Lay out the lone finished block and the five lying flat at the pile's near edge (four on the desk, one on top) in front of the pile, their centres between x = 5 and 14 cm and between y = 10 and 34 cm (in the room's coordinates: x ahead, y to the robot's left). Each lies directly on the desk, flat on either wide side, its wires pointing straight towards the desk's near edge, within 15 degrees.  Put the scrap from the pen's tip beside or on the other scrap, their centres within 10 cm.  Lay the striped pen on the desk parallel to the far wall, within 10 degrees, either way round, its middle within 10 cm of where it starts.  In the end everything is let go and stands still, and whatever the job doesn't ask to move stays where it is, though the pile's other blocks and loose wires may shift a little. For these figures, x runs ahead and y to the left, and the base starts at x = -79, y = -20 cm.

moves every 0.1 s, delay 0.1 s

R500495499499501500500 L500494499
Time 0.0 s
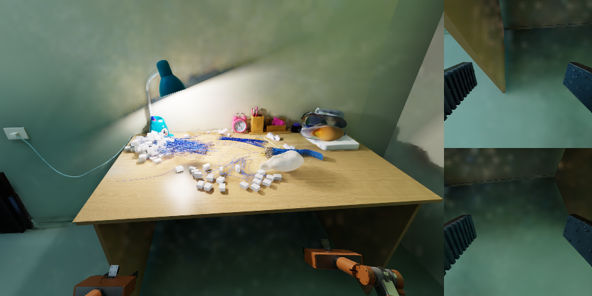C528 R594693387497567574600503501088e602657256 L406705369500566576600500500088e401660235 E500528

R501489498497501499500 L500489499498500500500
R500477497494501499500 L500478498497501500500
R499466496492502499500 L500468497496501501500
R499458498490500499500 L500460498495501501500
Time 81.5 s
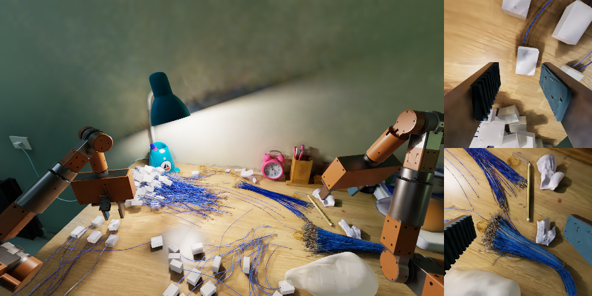C528 R586606375492593537598501519088e597609321 L411632379500600500402500480042e381600321 E500528

L511500505500483500500
L511500506500483499500
L511500506500482499500
L511499505500482500500
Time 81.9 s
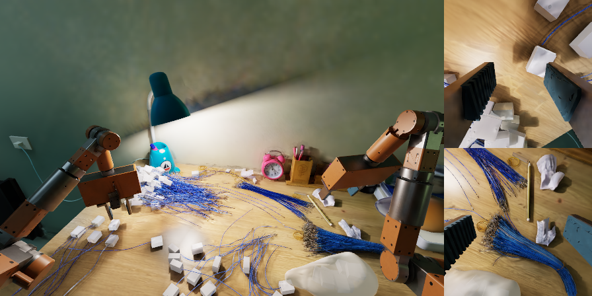C528 R586606375492593537598501519088e597609321 L415632382500600500411500454048e387600323 E500528

L512499505500482500500
L511500506500482500500
L511500506500483500500
L512500505500483500500
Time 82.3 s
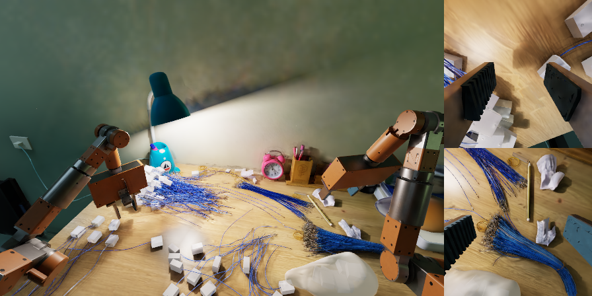C528 R586606375492593537598501519088e597609321 L419632384500600500427500431048e393600324 E500528

L512500505500482500500
L511499506500482500500
L510499506500482500500
L510500505500482499500
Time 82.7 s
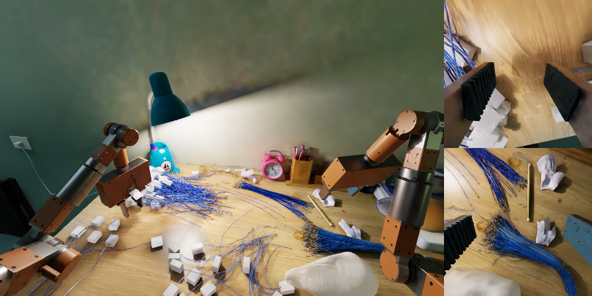C528 R586606375492593537598501519088e597609321 L424632387499600500450500414048e400600325 E500528

L510500504500483499500
L509500504500483500500
L508500504500482500500
L508499504500482500500
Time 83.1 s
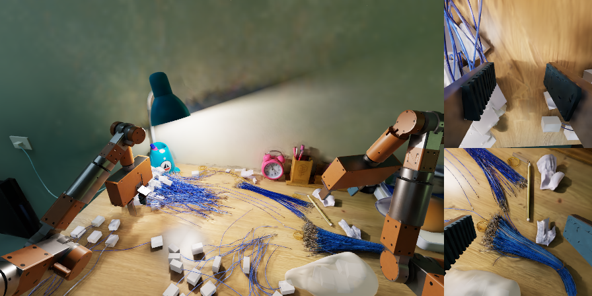C528 R586606375492593537598501519088e597609321 L427632388500600500472500404048e405599326 E500528

L508499504500482500500
L507500503500482500500
L506500503500482500500
L506500502500482500500
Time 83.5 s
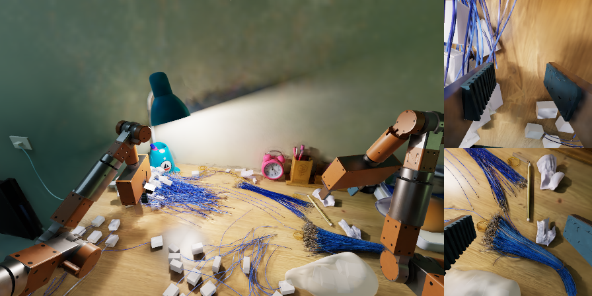C528 R586606375492593537598501519088e597609321 L430632390500600500500500400048e411599326 E500528

L505500502500483499500
L505500502500483499500
L504500502500482500500
L504499502500482500500
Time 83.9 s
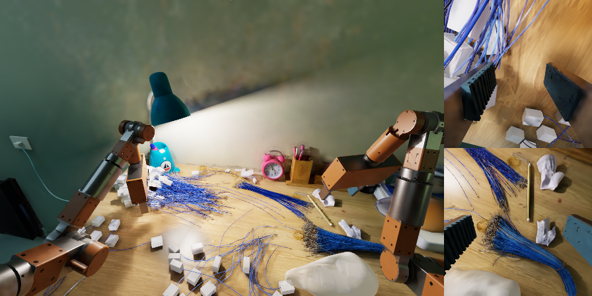C528 R586606375492593537598501519088e597609321 L432632391500600500531500405048e415598326 E500528

L504500502500482500500
L504500502500482500500
L504500501500482500500
L503501501500482500500
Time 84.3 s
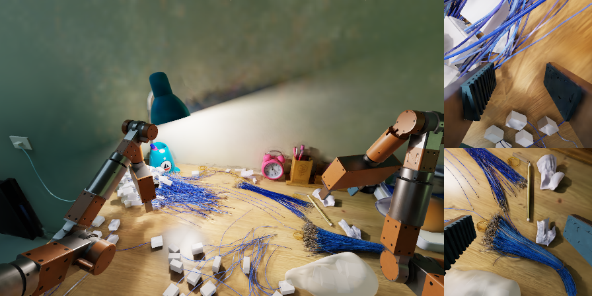C528 R586606375492593537598501519088e597609321 L433632392500600500557500418048e419598326 E500528

L503501501500483500500
L503502501500483500500
L502502501500482499500
L501502500500482499500
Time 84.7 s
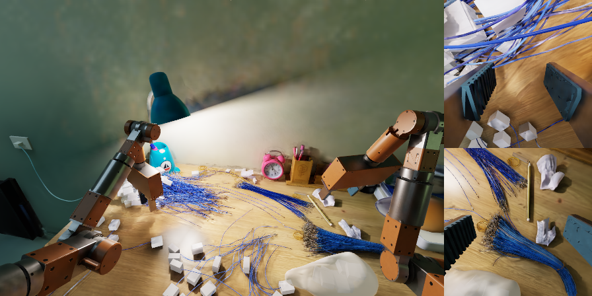C528 R586606375492593537598501519088e597609321 L434633392500600500575500434048e423598326 E500528

L501503500500482500500
L501503500499482500500
L501503500499482500500
L501503500500482500500
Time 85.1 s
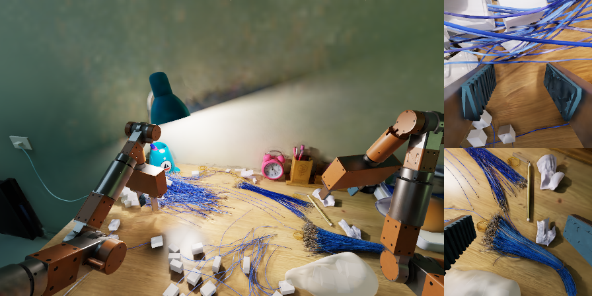C528 R586606375492593537598501519088e597609321 L434634392500600500592500461048e426598325 E500528

L501503500500488500500
L501503500500494500500
L500502500
hold
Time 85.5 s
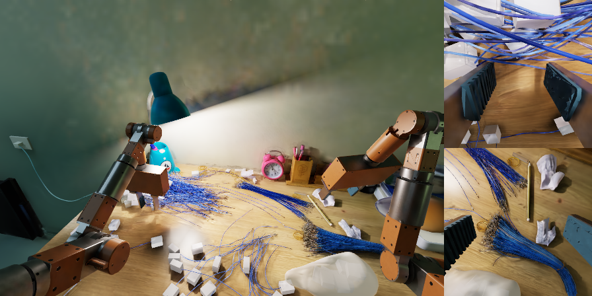C528 R586606375492593537598501519088e597609321 L435635393500600500597500476048e428598325 E500528

hold
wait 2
L500504501500501500500
L501509502500503500500
L501510503500503500500
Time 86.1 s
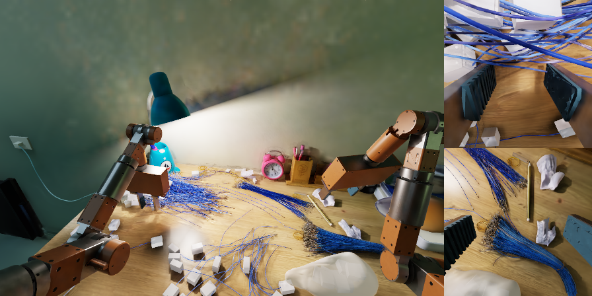C528 R586606375492593537598501519088e597609321 L435636393500600500597500475048e428598325 E500528

L501510503500503500500
L501508505
L502506506
L502504507
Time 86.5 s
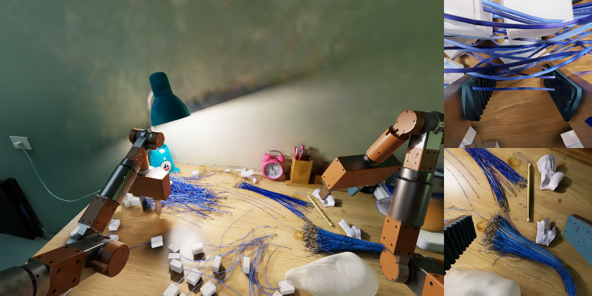C528 R586606375492593537598501519088e597609321 L436641395500600500596500472048e427599324 E500528

L502501508
L502500507
L502500506
L501500503500500500482
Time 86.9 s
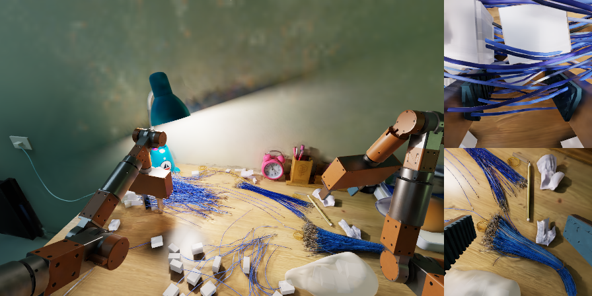C528 R586606375492593537598501519088e597609321 L437641398500600500596500472048e427595326 E500528

L500500500500500500482
L500500500500500500491
L500500500500500500491
L500500500500500500491
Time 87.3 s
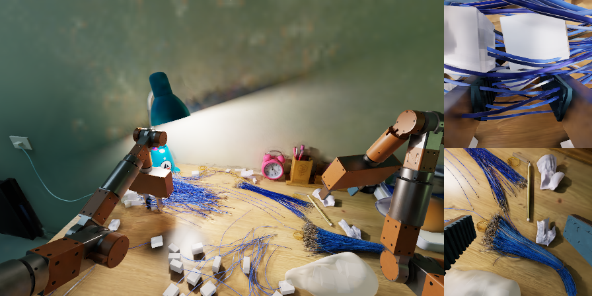C528 R586606375492593537598501519088e597609321 L437641399500600500596500472040e427595326 E500528

L499499497
L498499494
L498499493500502500490
L498498494500504500490
L498498495500506500490
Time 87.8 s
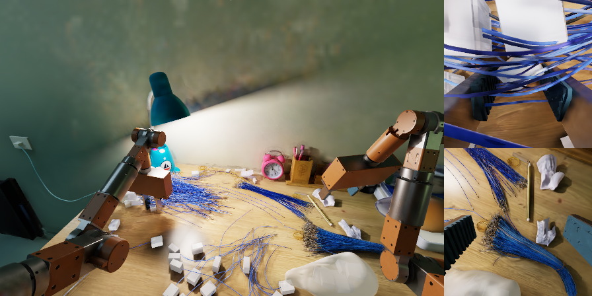C528 R586606375492593537598501519088e597609321 L436641396501600500595500470040e427597325 E500528

L498498495500508500490
L497492492500508500490
L495486488500507500490
L496487489500507500490
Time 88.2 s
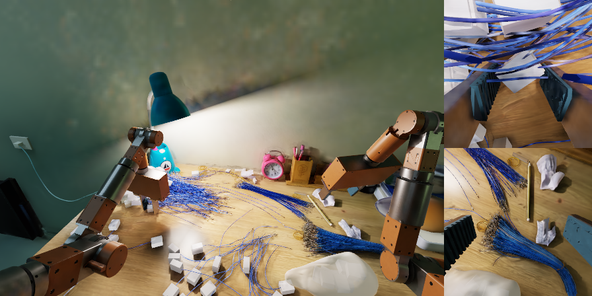C528 R586606375492593537598501519088e597609321 L435638393500600500591500460040e426599324 E500528

L497489493501508500490
L498495496500504500490
hold
hold
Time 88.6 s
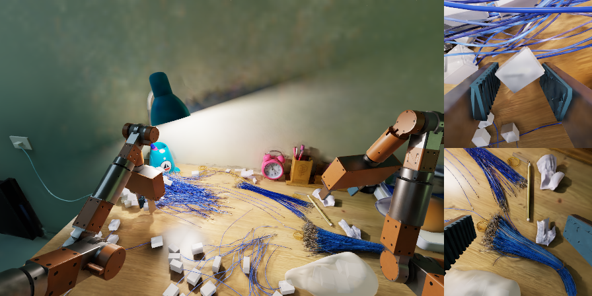C528 R586606375492593537598501519088e597609321 L434634390500600500588500452040e425601324 E500528

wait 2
L499500498500508500490
L497500495500517500490
L495500494500518500490
L495501493500518500490
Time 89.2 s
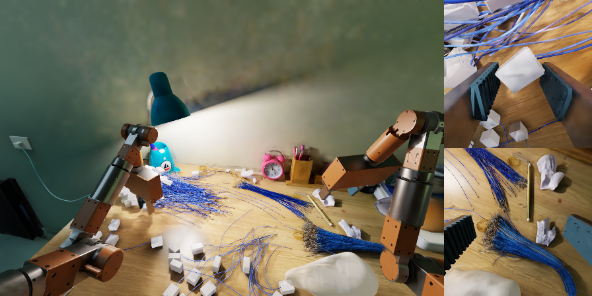C528 R586606375492593537598501519088e597609321 L433634389500600500579500439040e423602324 E500528

L496501493500518500490
L496501493500518500490
L496500493501518500490
L495501493500518500490
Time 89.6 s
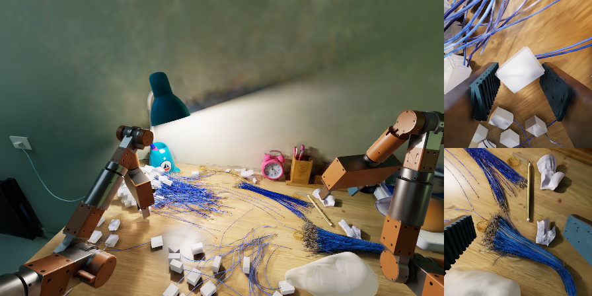C528 R586606375492593537598501519088e597609321 L432634386501600500559500419040e419604323 E500528

L495501493500518500490
L495500493500518500490
L495501493500518501490
L495501493500518501490
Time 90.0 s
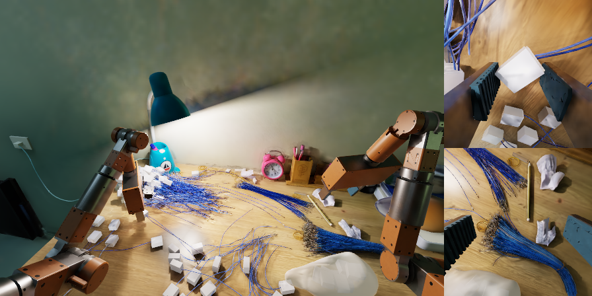C528 R586606375492593537598501519088e597609321 L430634383501600500533500406040e414607322 E500528

L496501493500518500490
L496500493500518500490
L495500493500518500490
L495500493500518500490
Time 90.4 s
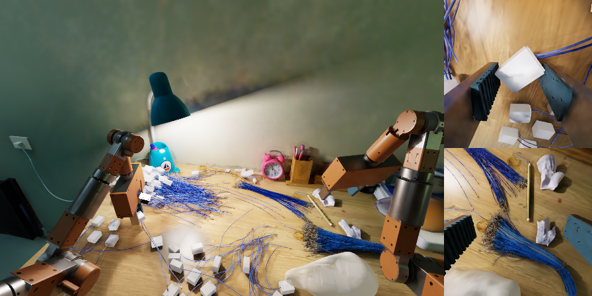C528 R586606375492593537598501519088e597609321 L428635380501600500505500400040e409609321 E500528

L495501493500518500490
L496501493500518500490
L495501493500518500490
L495500493500518500490
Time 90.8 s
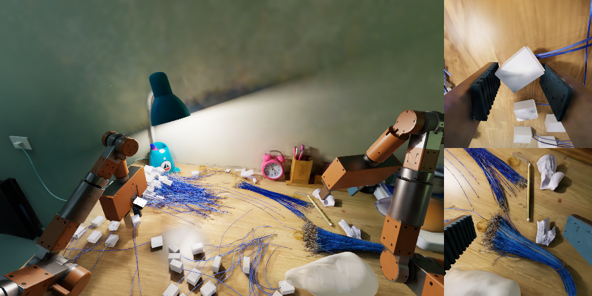C528 R586606375492593537598501519088e597609321 L427635376501600500477500403040e404610320 E500528

L495502493500518500490
L496504494501518500490
L497506496500518501490
L498507498500518501490
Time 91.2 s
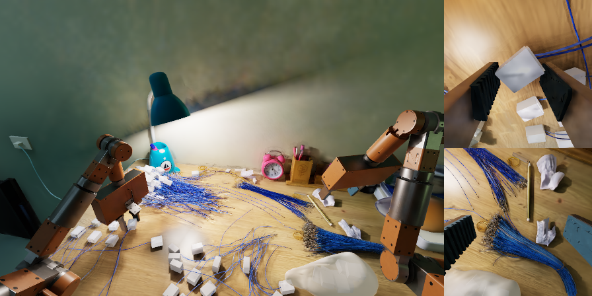C528 R586606375492593537598501519088e597609321 L425636374501600500454501411040e399611319 E500528

L499506499500518500490
L499507500500518500490
L499506500500511500490
L499505499500503500490
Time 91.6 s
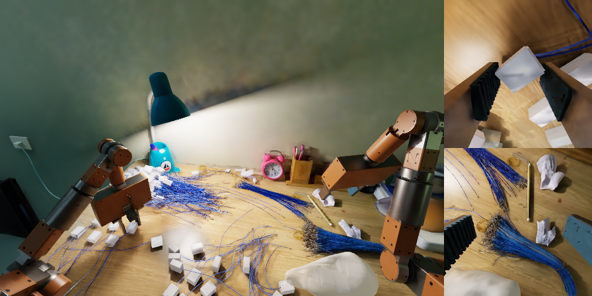C528 R586606375492593537598501519088e597609321 L425639373500600500430500429040e394611318 E500528

L500505500
L499505500e495500499
L499502500500500500514e495498500
L499500500500500500510
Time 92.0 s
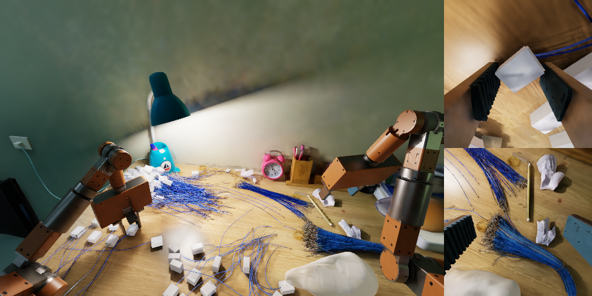C528 R586606375492593537598501519088e597609321 L425641373501600500428501430040e393612318 E500528

hold
hold
hold
hold
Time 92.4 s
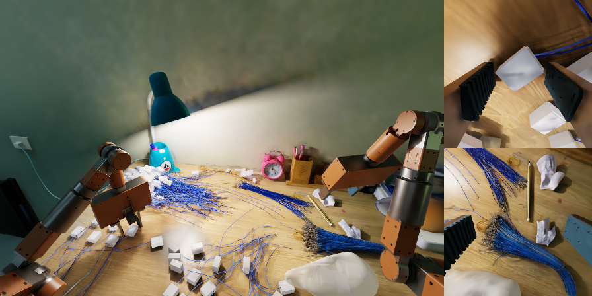C528 R586606375492593537598501519088e597609321 L425641373500600500428500430049e393612318 E500528

hold
L500493500
L500485500
L493475503
L487468505
L480463508500500500538
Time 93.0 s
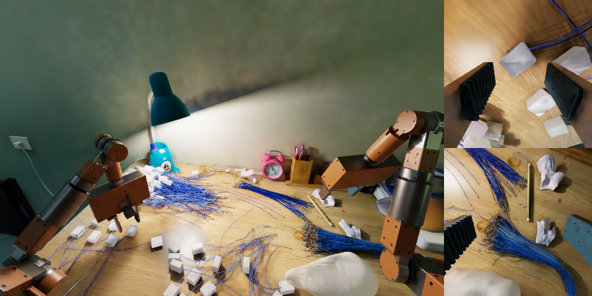C528 R586606375492593537598501519088e597609321 L424635373501600500428501431049e393608320 E500528

L475461509500500500538
L476462509501500500528
L478465508501500500516
L484474506
